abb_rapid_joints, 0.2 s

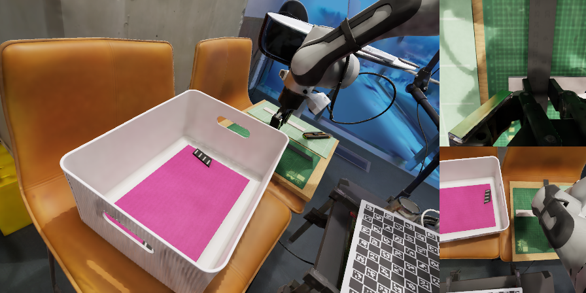R joints -19 50 -6 -95 9 145 -32, 604 -276 43, 0 3 -100, -2 100 3, 26. Camera 455 442 440, 33 -73 -60, -77 -57 27
MoveAbsJ [-19.4,49.9,-6.2,-95.2,9.4,144.7,-32.4], vmax, fine, tool0;
g_MoveTo 26.2;

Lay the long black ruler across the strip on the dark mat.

MoveAbsJ [-19.4,49.9,-6.3,-94.9,9.3,144.6,-32.3], vmax, fine, tool0;
g_MoveTo 0.0;
